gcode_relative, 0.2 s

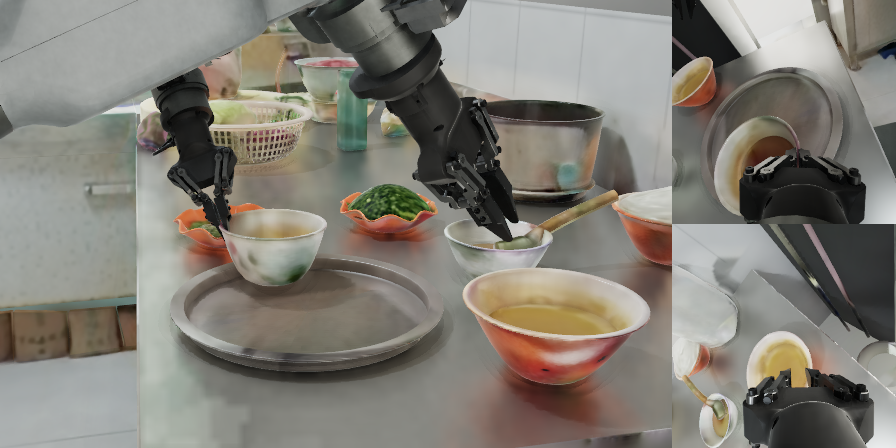R 593 -357 193, 61 12 -79, -53 -67 -51, 23. L 377 13 76, 21 -64 -74, -93 9 -35, 5. Camera 287 -1006 413, 21 93 -30, 97 -22 1

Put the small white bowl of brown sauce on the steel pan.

T1 G91 G1 X0.0 Y0.0 Z0.0 A0.0 B0.0 C0.0 S23.8
T2 G91 G1 X0.5 Y-0.2 Z-4.6 A0.0 B0.0 C0.0 S0.0
